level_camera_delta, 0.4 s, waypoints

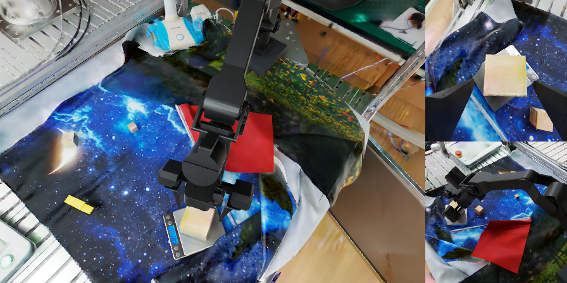R -7 570 156, -15 85 -50, -96 0 30, 86. Camera 653, 3 87 49, 100 -3 0

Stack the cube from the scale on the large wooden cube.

R507475522500500500501
